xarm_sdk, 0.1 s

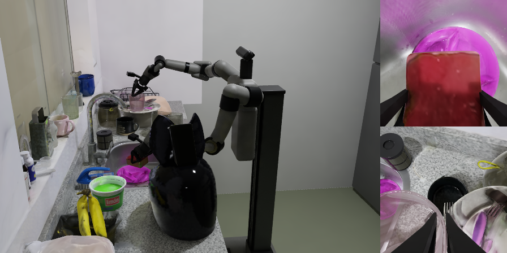R 599 -408 236, 62 20 -76, 28 -96 -3, 10. L 580 -62 -22, 49 -36 -79, -59 -81 1, 65. Base. Camera 483 1761 821, -10 -93 -34, -99 10 0
right.set_servo_cartesian([598.9, -408.4, 236.1, -178.0, -40.8, 14.8])
right.set_gripper_position(96)
left.set_servo_cartesian([579.9, -62.1, -21.9, 179.5, -37.5, -35.7])
left.set_gripper_position(617)
base.move(0.0, 0.0, 0.0)

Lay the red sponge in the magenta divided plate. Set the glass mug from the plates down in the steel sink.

right.set_servo_cartesian([599.6, -399.4, 233.5, -178.0, -40.7, 15.7])
right.set_gripper_position(0)
left.set_servo_cartesian([583.0, -81.2, -41.2, 179.8, -36.8, -37.3])
left.set_gripper_position(516)
